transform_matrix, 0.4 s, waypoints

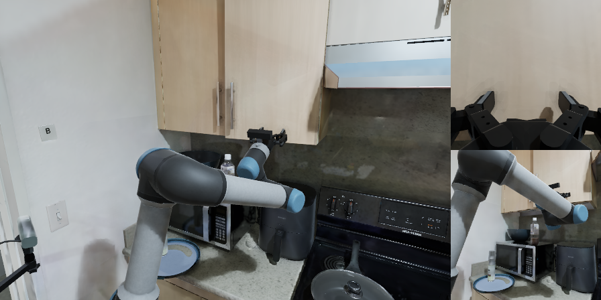R 667 -193 634, 91 -19 36, -20 -98 -1, 85. Camera -410 -302 806, 93 28 -23, 28 -96 0
matrix: -0.357 -0.201 0.912 0.667 0.066 -0.980 -0.190 -0.193 0.932 -0.007 0.363 0.634; gripper: 0.085

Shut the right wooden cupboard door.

matrix: -0.348 -0.201 0.916 0.684 0.063 -0.980 -0.191 -0.193 0.935 -0.008 0.354 0.630
